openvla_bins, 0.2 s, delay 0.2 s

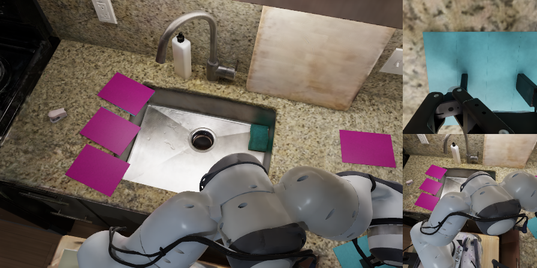R 504 364 952, 0 48 88, -94 29 -16, 60. Camera 1023, 0 -46 -89

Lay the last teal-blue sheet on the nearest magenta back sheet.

111 115 132 128 133 137 192
